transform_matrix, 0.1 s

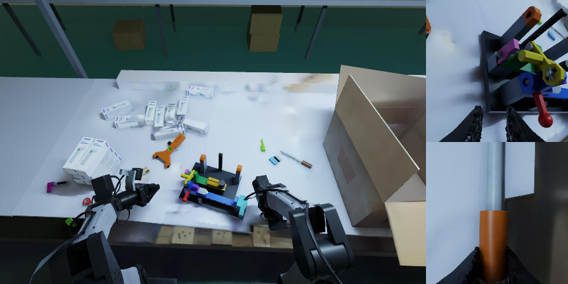R 243 -259 19, 1 -49 -87, -100 -3 1, 20. L 317 231 126, 65 -62 -45, -36 -77 53, 21. Camera -53 -8 872, 62 3 -78, 4 -100 -1
right matrix: 0.026 -1.000 0.007 0.243 -0.873 -0.026 -0.486 -0.259 0.486 0.007 -0.874 0.019; gripper: 0.020
left matrix: 0.672 -0.363 0.645 0.317 0.179 -0.766 -0.617 0.231 0.718 0.530 -0.450 0.126; gripper: 0.021

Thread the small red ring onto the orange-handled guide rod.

right matrix: 0.030 -1.000 0.002 0.242 -0.874 -0.028 -0.485 -0.258 0.485 0.013 -0.875 0.048; gripper: 0.000
left matrix: 0.672 -0.363 0.645 0.317 0.179 -0.766 -0.618 0.231 0.719 0.530 -0.450 0.126
